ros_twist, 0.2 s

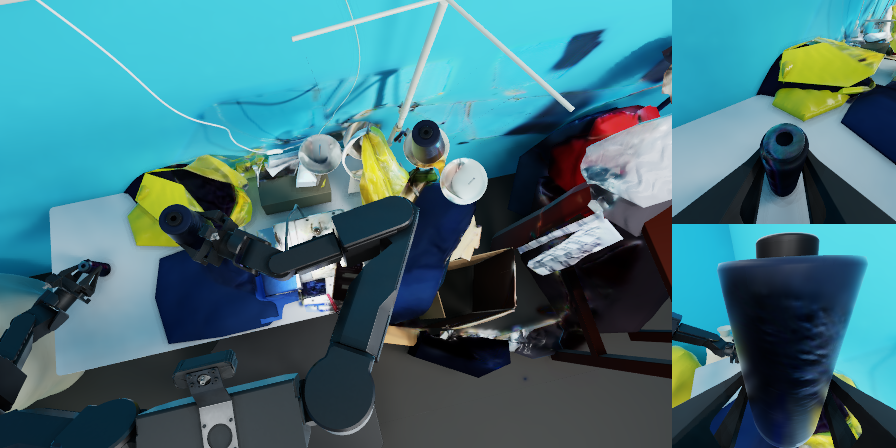R 393 54 343, 58 81 -9, 82 -58 0, 71. L 433 425 68, 73 -62 -29, -65 -76 -3, 37. Camera 118 -213 1192, 24 -6 -97, -22 -97 1

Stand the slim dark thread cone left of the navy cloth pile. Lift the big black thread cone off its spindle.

right_twist: {linear: {x: 0.000, y: 0.001, z: 0.002}, angular: {x: 0.00, y: 0.00, z: 0.00}}
right_gripper: {position: 0.030}
left_twist: {linear: {x: 0.000, y: 0.000, z: 0.000}, angular: {x: 0.00, y: 0.00, z: 0.00}}
left_gripper: {position: 0.000}
